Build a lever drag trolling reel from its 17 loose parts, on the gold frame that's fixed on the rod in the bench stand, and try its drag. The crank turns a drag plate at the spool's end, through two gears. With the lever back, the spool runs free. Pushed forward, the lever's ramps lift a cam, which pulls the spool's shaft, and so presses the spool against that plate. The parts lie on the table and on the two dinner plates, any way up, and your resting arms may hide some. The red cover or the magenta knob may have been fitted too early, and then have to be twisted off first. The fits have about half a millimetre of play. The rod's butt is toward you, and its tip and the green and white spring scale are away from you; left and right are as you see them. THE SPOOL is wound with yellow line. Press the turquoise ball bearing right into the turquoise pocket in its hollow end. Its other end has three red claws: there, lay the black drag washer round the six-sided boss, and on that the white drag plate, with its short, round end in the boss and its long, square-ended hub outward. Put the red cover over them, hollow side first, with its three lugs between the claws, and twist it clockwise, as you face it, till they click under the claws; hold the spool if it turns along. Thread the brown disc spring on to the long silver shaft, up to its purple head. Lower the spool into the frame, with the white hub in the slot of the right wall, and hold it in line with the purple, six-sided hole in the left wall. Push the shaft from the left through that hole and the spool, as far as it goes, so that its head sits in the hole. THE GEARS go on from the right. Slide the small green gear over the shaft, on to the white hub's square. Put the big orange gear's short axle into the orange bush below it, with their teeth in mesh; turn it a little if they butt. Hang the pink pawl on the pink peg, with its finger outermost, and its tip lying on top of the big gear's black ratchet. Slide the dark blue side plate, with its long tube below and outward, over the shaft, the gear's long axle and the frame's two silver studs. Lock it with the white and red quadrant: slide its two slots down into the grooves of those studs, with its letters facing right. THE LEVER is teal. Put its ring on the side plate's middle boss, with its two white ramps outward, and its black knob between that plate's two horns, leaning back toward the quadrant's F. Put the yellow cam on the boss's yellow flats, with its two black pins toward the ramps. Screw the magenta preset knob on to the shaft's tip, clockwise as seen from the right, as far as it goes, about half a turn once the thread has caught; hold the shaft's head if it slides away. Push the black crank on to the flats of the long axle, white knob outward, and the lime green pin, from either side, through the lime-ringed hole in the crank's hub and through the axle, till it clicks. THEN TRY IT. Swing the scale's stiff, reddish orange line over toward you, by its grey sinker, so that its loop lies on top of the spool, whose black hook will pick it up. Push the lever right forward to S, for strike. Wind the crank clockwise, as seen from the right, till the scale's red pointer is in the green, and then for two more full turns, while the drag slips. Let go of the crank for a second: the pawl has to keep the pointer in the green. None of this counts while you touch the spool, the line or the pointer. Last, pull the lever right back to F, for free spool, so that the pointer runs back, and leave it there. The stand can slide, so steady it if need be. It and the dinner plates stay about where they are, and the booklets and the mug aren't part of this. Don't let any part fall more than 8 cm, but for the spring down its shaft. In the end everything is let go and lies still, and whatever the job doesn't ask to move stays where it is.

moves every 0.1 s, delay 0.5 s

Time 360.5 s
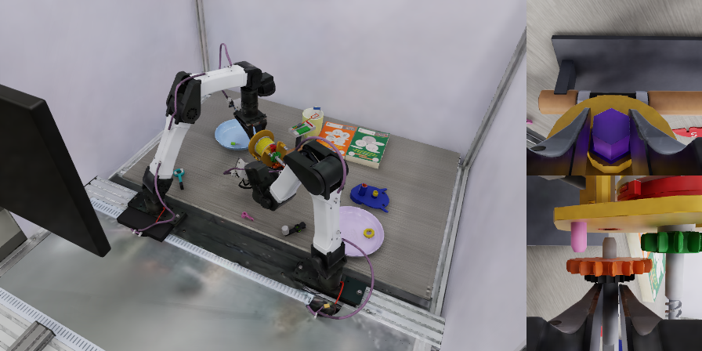C544 R516735497513531594535409525011 L498728528496600500586503551024

R500500502
R499500502
R499500502
R498500502
R499501502
R499501502
R499501502
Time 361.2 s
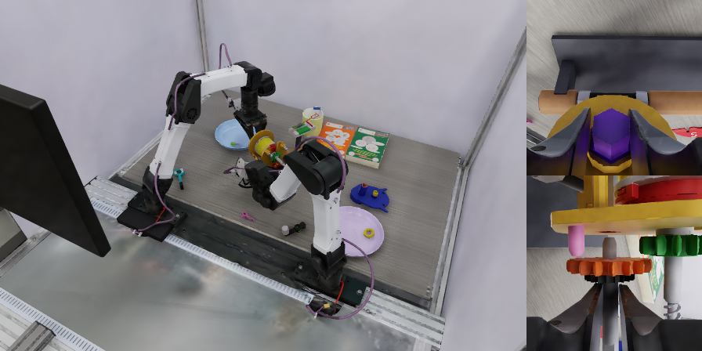C544 R516735498513531594535410524012 L498728528496600500586503551024

R499501502
R499501502
R499501502
R499500502
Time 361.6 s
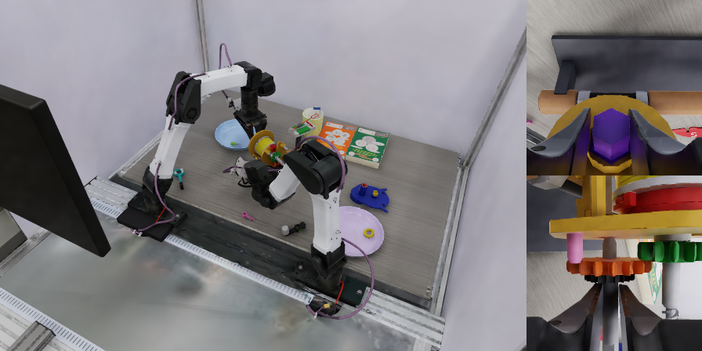C544 R516735498513530594535410524012 L498728528496600500586503551024

R499500502
R499500503
hold
hold
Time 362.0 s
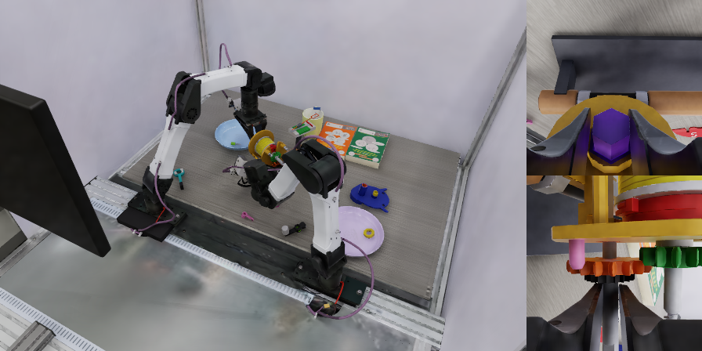C544 R515735499513530594535410524012 L498728528496600500586503551024

hold
hold
hold
hold
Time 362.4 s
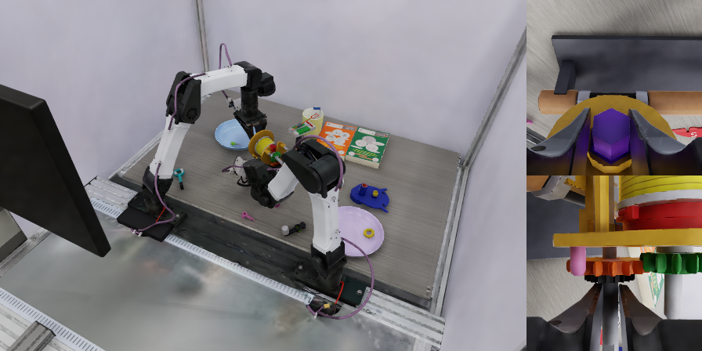C544 R514735500513530594535410524012 L498728528496600500586503551024

R501500501
R500500501
R499500502
R499500503
R499500503
R499500503
R499500503
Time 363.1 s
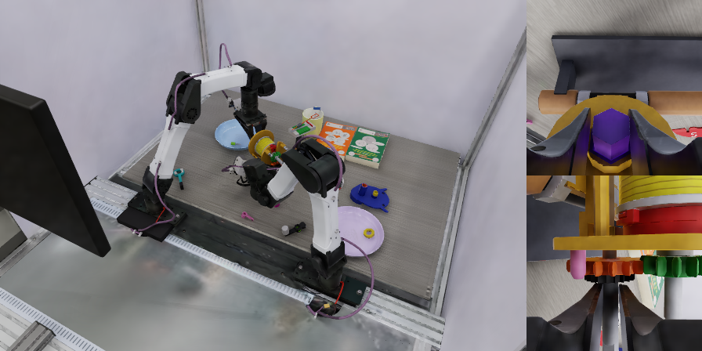C544 R514735500513531594535410525012 L498728528496600500586503551024

R500500502
hold
hold
hold
